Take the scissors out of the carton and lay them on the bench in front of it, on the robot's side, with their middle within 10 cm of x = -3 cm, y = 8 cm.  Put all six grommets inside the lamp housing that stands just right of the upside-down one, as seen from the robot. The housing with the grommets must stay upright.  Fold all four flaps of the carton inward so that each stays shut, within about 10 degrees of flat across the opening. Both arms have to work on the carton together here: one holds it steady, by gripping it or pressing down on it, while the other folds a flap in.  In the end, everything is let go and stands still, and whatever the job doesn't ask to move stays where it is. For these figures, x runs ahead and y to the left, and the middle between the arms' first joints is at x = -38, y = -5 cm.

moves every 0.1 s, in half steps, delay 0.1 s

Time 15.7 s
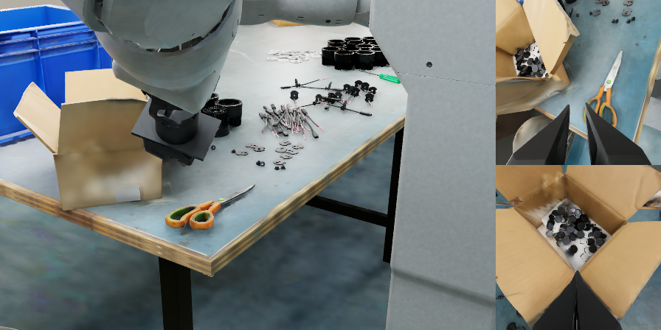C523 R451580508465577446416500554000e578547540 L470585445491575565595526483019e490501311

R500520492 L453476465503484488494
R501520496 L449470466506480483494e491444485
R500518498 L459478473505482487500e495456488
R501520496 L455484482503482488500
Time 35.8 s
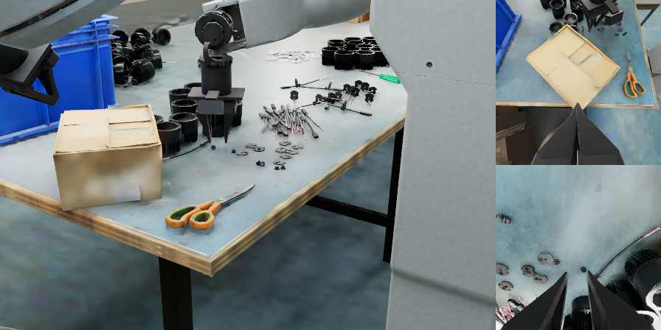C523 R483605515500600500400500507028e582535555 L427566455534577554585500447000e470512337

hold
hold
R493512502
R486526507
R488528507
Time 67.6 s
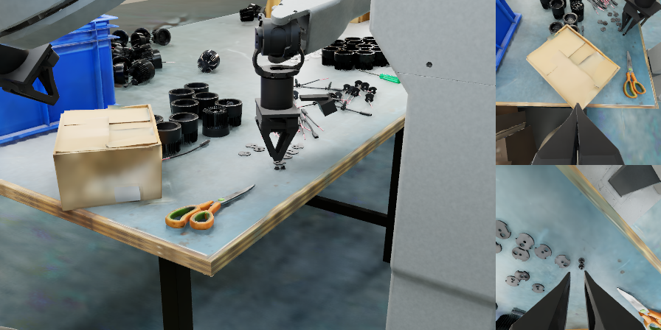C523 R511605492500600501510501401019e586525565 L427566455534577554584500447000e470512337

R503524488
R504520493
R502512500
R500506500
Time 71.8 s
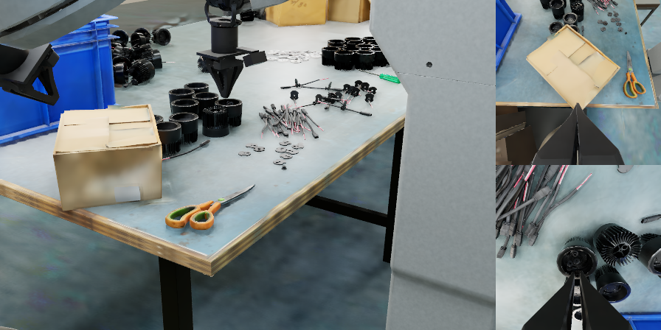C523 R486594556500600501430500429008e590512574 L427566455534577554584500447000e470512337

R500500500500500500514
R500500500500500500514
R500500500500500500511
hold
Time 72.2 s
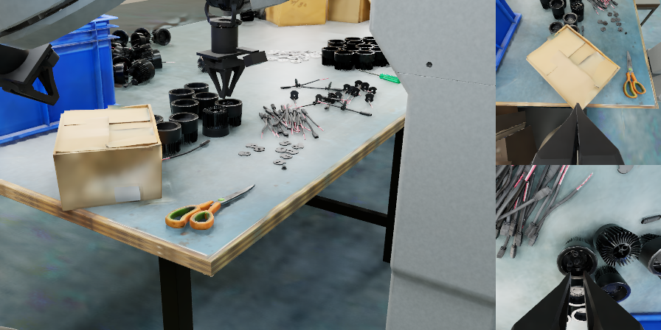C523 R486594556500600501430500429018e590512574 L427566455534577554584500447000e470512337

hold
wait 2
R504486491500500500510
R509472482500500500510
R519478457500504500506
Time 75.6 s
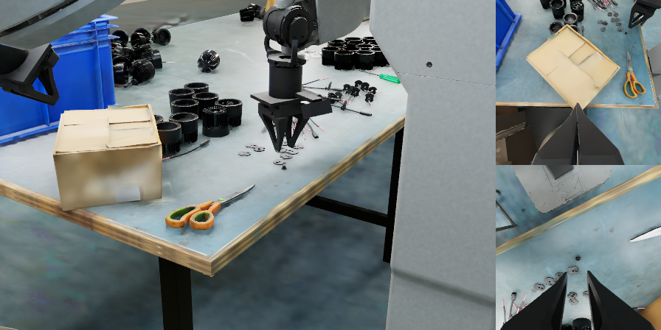C523 R514600492500600501414500448028e594530563 L427566455534577554584500447000e470512337

R502516500
R500512498
R500512498
R500514500
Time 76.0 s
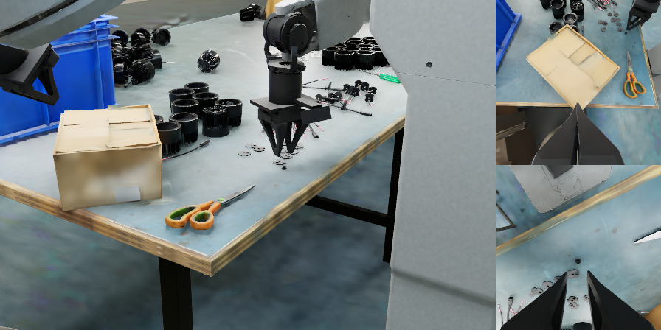C523 R514603492500600501414500449028e594530562 L427566455534577554584500447000e470512337

R500512500
R502506500
hold
hold
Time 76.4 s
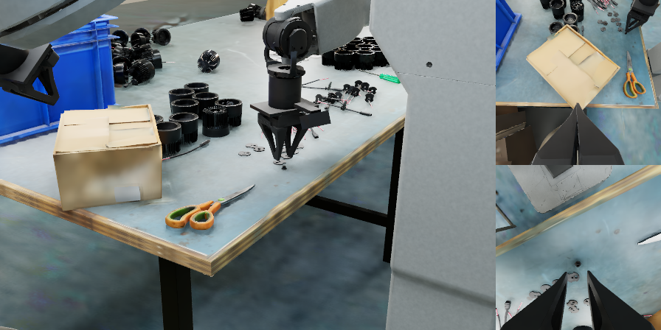C523 R514604492500600501414501449028e594531562 L427566455534577554584500447000e470512337

hold
R504512493
R508524485
R507526487
R504520493
R500510500
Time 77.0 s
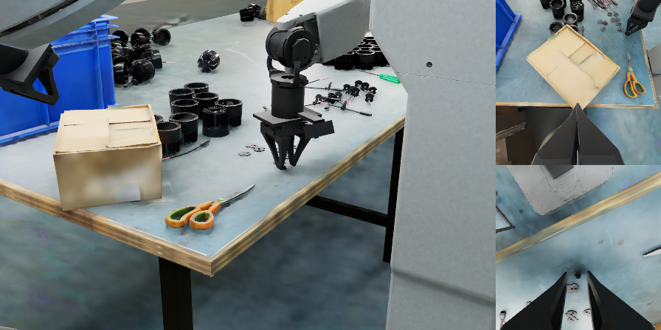C523 R516609490501600501414501448028e595533560 L427566455534577554584500447000e470512337

R498504501
R498504501500502500472e508508494
R498504501500502500472e508508494
R502504500500500500486
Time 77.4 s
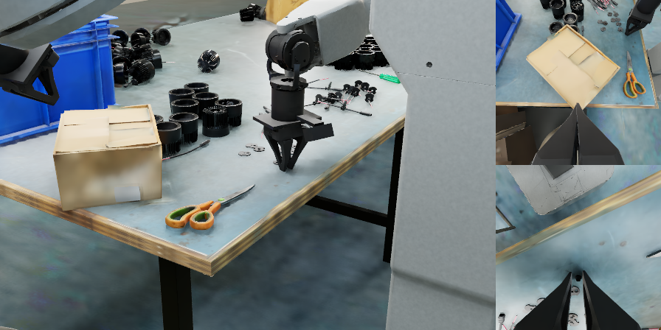C523 R515609490500600501414501450008e595533560 L427566455534577554584500447000e470512337

R502500499500500500494
R500500498500500500494
R502502500500500500494
R490464522
R481426543
R473408559
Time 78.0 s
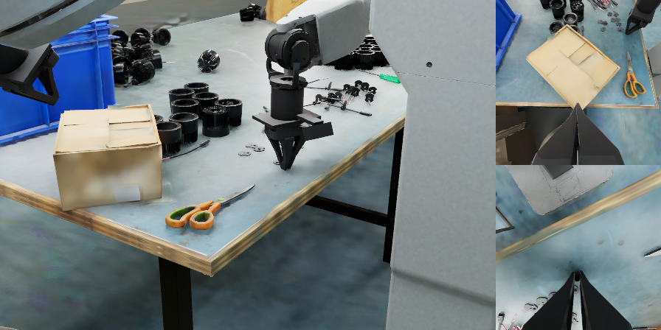C523 R515607490501600500414501448008e595533561 L427566455534577554584500447000e470512337

R460406574
R469442573
R471472571
R478488562
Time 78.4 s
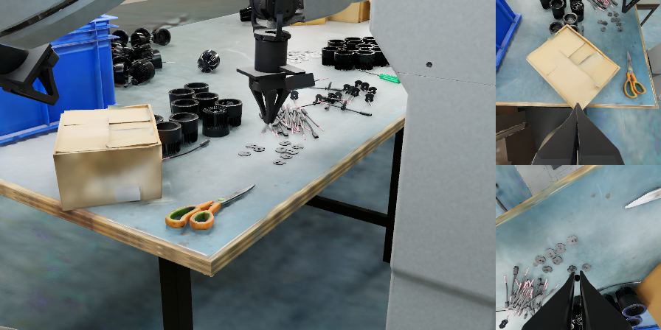C523 R507590505499600500414499448008e595524567 L427566455534577554584500447000e470512337

R477496566
R472498569
R469498573
R467494574e496474516
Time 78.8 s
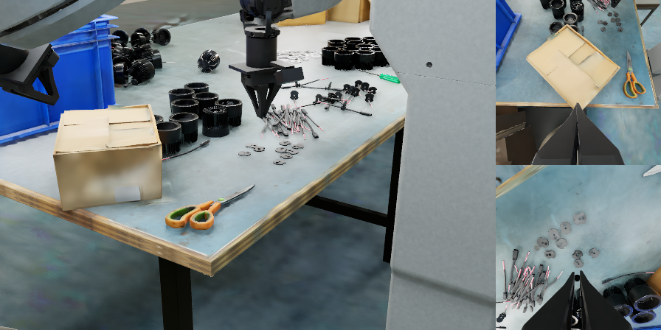C523 R503591517501600500415501448008e596521570 L427566455534577554584500447000e470512337

R469496573e496474516
R467494574
R469496573
R470498571
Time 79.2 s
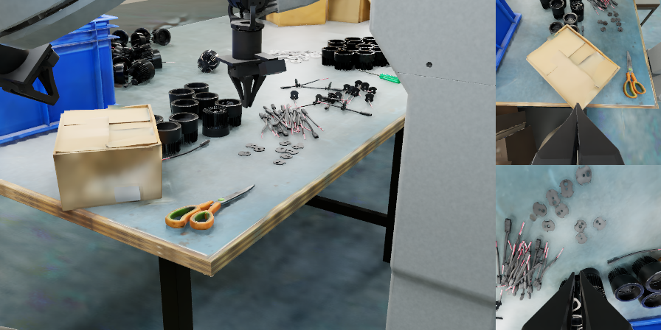C523 R497592530501600501415501448008e594517572 L427566455534577554584500447000e470512337

R470498571
R470494569
R473494559
R478496546
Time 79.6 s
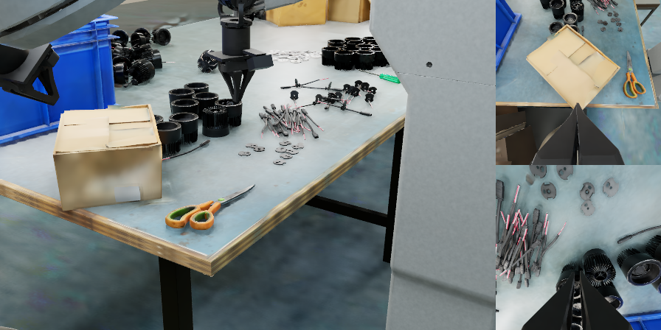C523 R492592542501600501414501448008e593515573 L427566455534577554584500447000e470512337

R482496537
R484496529
R489494518
R491500512
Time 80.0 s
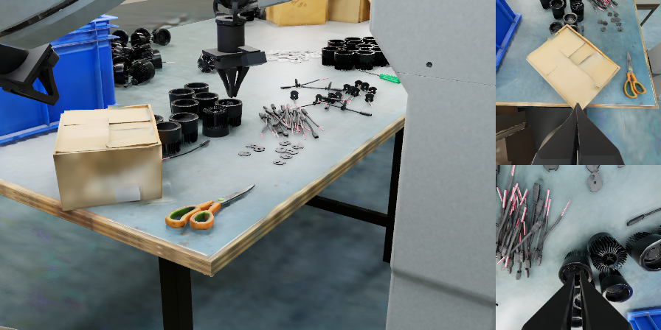C523 R489592550501600502414502449008e592514573 L427566455534577554584500447000e470512337

R492506508
R492510508
R494510509
R494508509
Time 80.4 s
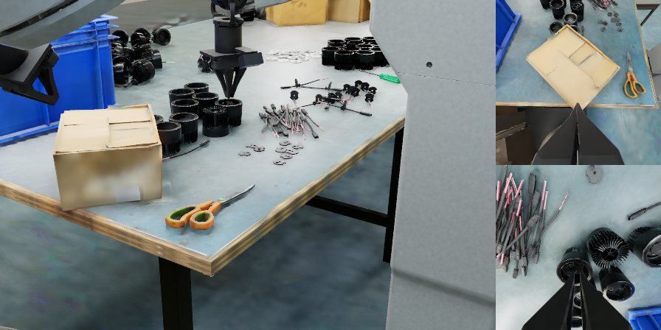C523 R488593551501600501414501449008e591514573 L427566455534577554584500447000e470512337

R497508505
R498508501
R498504500
hold
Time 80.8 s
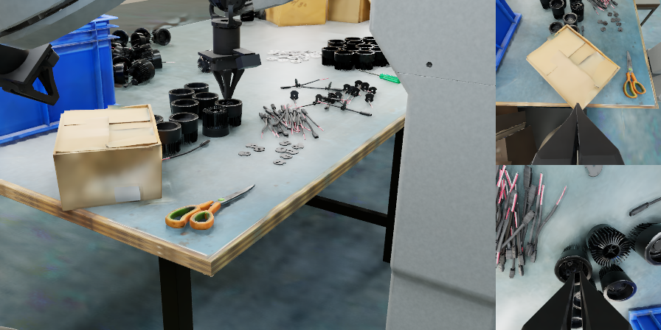C523 R487594552500600501414500449008e591514573 L427566455534577554584500447000e470512337

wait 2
R500500500500500500514
R500500502500500500514
R500500502500500500511
hold
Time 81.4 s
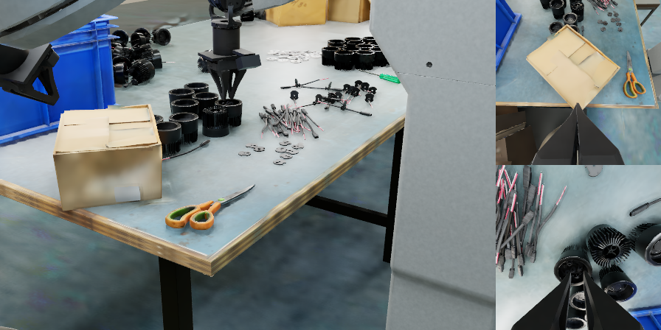C523 R487594552500600501414501449019e591515573 L427566455534577554584500447000e470512337

hold
hold
hold
R494464517
R485430535
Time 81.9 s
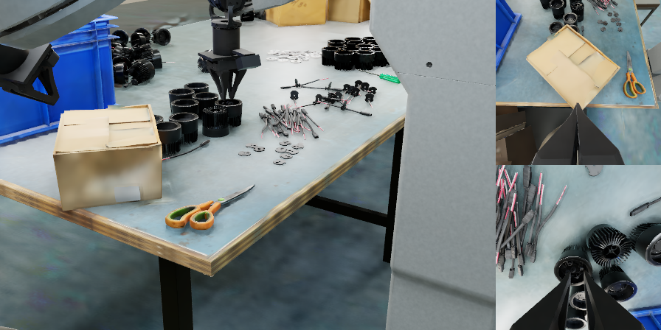C523 R487594552501600500414501449019e590513573 L427566455534577554584500447000e470512337

R482436545500502500511
R477452550501502504511
R489478536500502500506
R497492526
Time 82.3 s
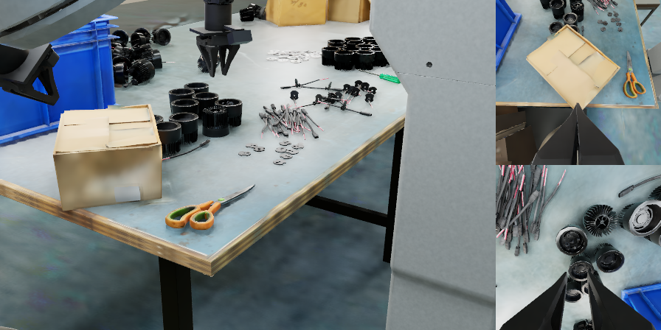C523 R482583560498600501414499449029e589510575 L427566455534577554584500447000e470512337

R499494518
R498492516
R497490514
R494490515
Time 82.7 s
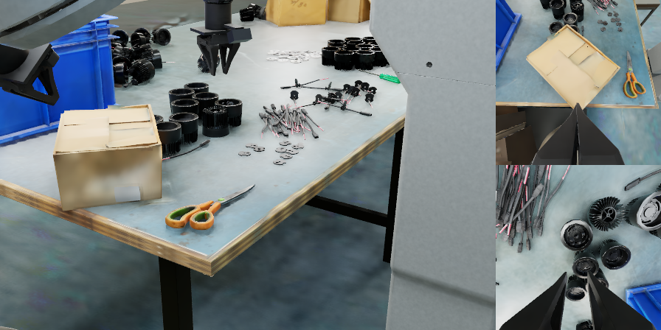C523 R482583563500600500414500449029e589510575 L427566455534577554584500447000e470512337

R496490516
R496490516
R498492510
R499496506
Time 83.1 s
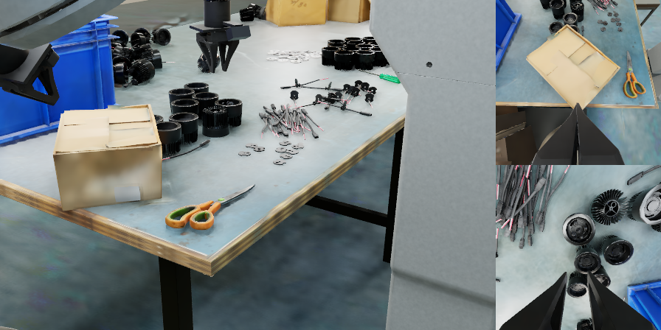C523 R482582566500600501414501449029e588509575 L427566455534577554584500447000e470512337

hold
hold
hold
hold
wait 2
